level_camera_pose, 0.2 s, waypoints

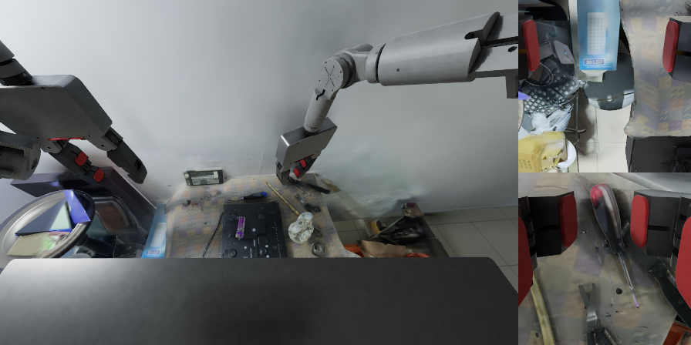R 141 606 443, -2 99 15, 89 -5 44, 54. L -424 439 316, 2 100 -1, 100 -2 1, 106. Base. Head 0 52. Camera 638, 1 79 61, 100 -1 0
R535651361498599515589495544054 L394610329502600499600498501106 B500500500 E500500

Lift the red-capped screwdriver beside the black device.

R535652361498599515589495544054 L394610329502600498600498501106
